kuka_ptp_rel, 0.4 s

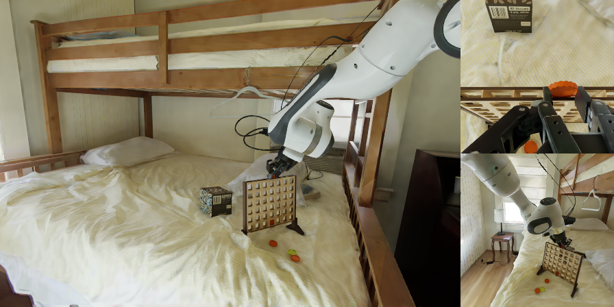R joints 38 22 -45 -122 51 171 145, 681 -132 334, 56 -14 -82, -23 -97 1, 30. Camera 164 592 594, 71 -67 -20, -68 -73 4

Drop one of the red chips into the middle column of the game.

PTP_REL {A1 -1.16, A2 -0.69, A3 1.37, A4 -0.15, A5 0.89, A6 0.42, A7 -1.55}
GRIP(47.8)
